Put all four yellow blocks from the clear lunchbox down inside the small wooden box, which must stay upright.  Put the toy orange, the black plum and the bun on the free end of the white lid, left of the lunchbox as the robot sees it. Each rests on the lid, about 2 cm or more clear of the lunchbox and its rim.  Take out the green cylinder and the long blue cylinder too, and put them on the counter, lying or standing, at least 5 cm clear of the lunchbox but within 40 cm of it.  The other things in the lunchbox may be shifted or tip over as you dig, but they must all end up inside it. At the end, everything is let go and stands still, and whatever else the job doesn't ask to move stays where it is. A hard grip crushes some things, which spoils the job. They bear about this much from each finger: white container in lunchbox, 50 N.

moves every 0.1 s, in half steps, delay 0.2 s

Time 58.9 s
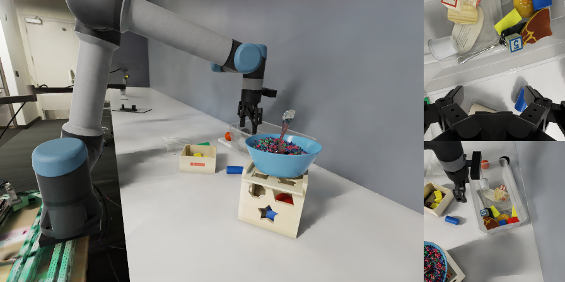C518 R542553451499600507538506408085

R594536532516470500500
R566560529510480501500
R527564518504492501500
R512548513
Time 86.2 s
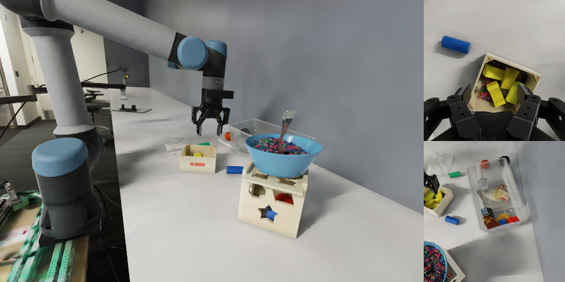C518 R501554435496600497406496467065

R598500531504416504500
R598500531505416507500
R598500531505416507500
R600500529506414505500
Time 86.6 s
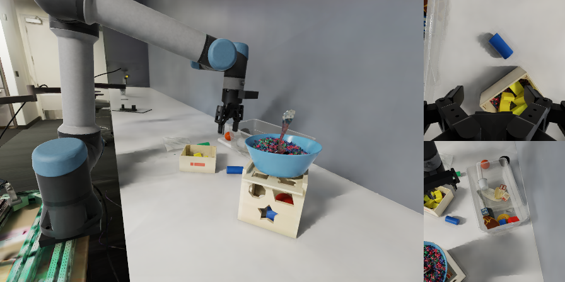C518 R521554440495600497441495419085

R600502529506414502500
R598502531507414504500
R598502531506416505500
R598500531506416505500
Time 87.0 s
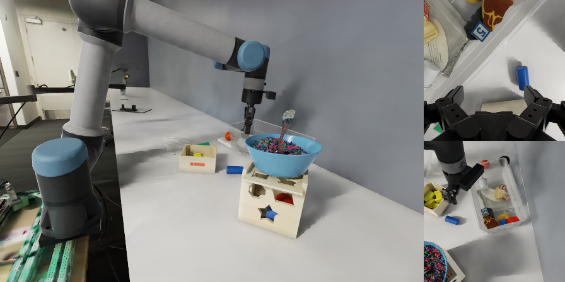C518 R539554446494600497492497400085

R598500528506416505500
R597502530507416504500
R594506530507418504500
R591512527507422504500
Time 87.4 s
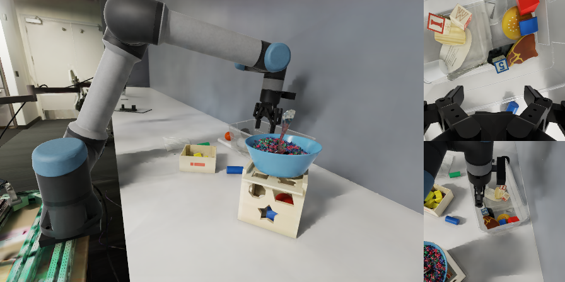C518 R557554451492600497544501410085

R565538520504442504500
R542564513503460503500
R514568505501482501500
R506554502501490501500
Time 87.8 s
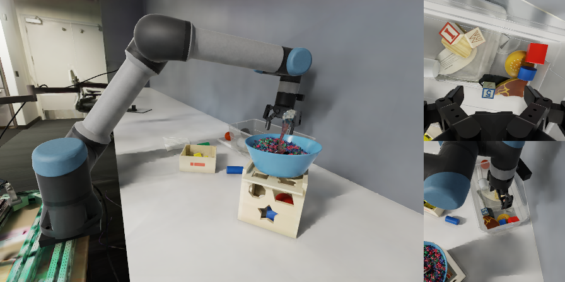C518 R572557455491600497578505437085

R497530500
R500516500
R500504500
hold
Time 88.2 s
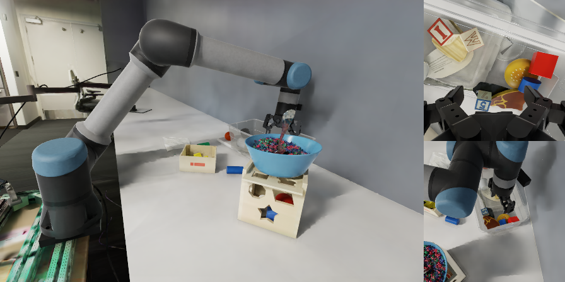C518 R573566456491600497581506442085

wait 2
R499522501496500502500
R497542503495498503500
R496562502495498503500
R494568500
R496558499
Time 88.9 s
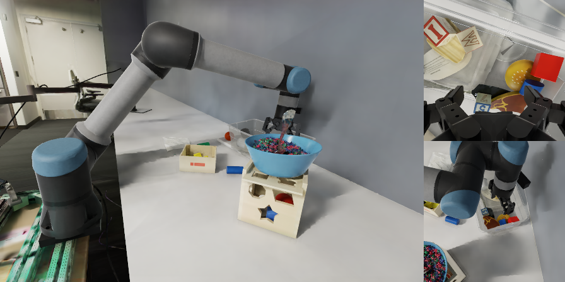C518 R572570456489599495582506443085

R496546499
R497532500
R497530500
R497518500
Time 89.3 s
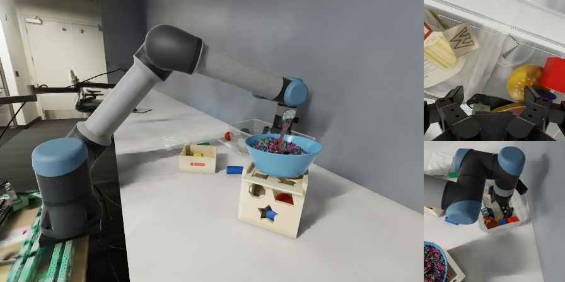C518 R572580456489599495582506443085

R497510500
R497504500
hold
R489502512
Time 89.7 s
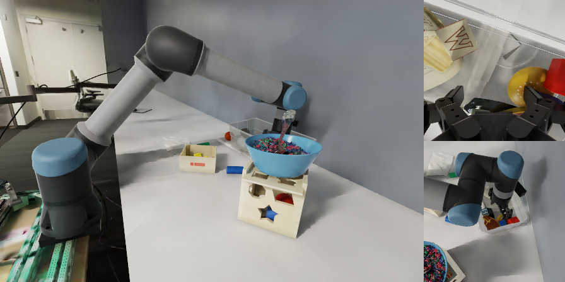C518 R572582456489599495582506443085

R482500524
R472498534
R473494537
R470492537
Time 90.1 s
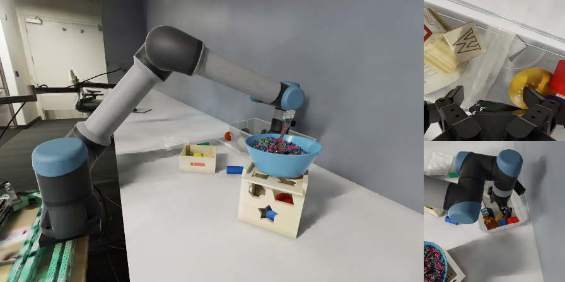C518 R570583458489599494582506443085

R473492537
R471492536
R471492539
R472492534
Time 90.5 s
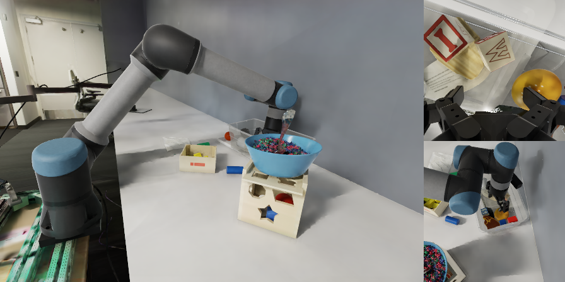C518 R565582464489599494582506443085

R478490531
R487492518
R494492510
R502468504
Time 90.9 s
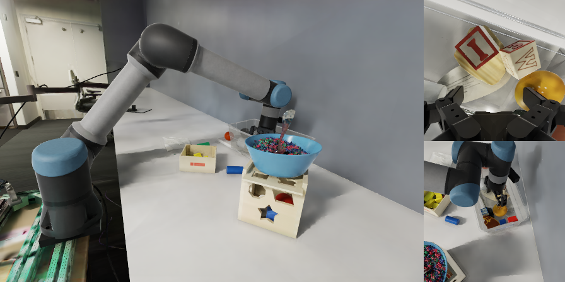C518 R560582470489599494582506443085

R506442505
R526426488504482496500
R542430473509466492500
R560454454515446486500
